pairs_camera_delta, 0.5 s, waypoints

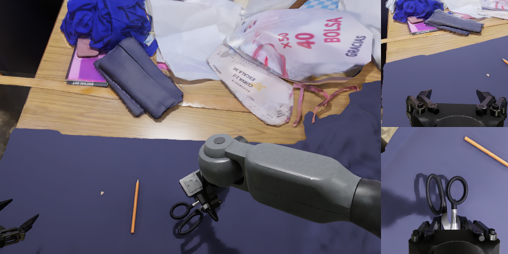R 27 213 932, -11 50 86, -53 -76 37, 31. L -438 214 892, 38 -36 85, 89 40 -22, 89. Camera 1003, 0 -44 -90

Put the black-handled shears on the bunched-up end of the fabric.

R: position x=+121 y=-22 z=-24 rotation rx=-0.1 ry=+1.6 rz=+4.3 grip=-31
